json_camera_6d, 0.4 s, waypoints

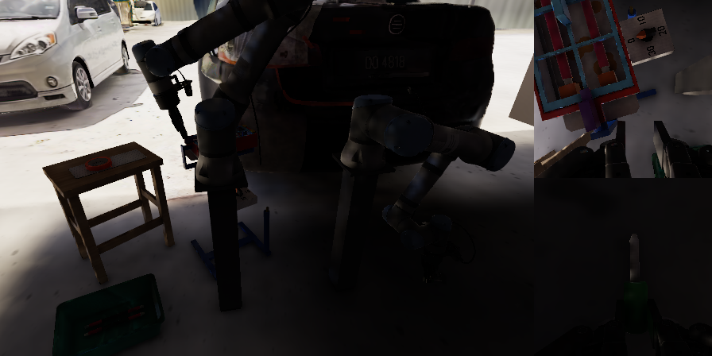R 701 437 1343, 9 87 49, 0 49 -87, 20. L -303 -162 1125, 25 76 60, 30 52 -80, 26. Camera 1096, 0 -87 -49
{"right": {"position": [0.701, 0.437, 1.343], "rotation": [0.996, -0.077, -0.043, 0.001, 0.491, -0.871], "gripper": 0.020}, "left": {"position": [-0.303, -0.162, 1.125], "rotation": [0.922, -0.376, 0.096, 0.298, 0.525, -0.797], "gripper": 0.026}}

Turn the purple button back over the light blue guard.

{"right": {"position": [0.701, 0.437, 1.343], "rotation": [0.996, -0.077, -0.043, 0.001, 0.490, -0.872], "gripper": 0.000}, "left": {"position": [-0.302, -0.164, 1.120], "rotation": [0.925, -0.378, 0.036, 0.262, 0.566, -0.782], "gripper": 0.026}}
